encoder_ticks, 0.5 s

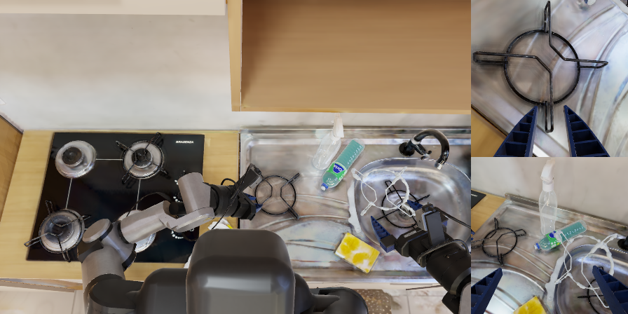R joints 60 -48 -69 -129 56 -58 43, 246 -410 274, 75 33 -57, 40 -92 0, 102. L joints -40 30 -45 -116 -133 -73 -114, 326 -76 66, 19 -59 -79, -72 -63 29, 30. Camera 23 -27 1203, 37 1 -93, 1 -100 -1
2733,1501,1262,577,2684,1388,2541,102,1591,2392,1534,732,536,1223,750,30

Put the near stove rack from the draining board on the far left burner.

2733,1501,1262,577,2684,1388,2541,102,1567,2363,1491,819,536,1283,771,24
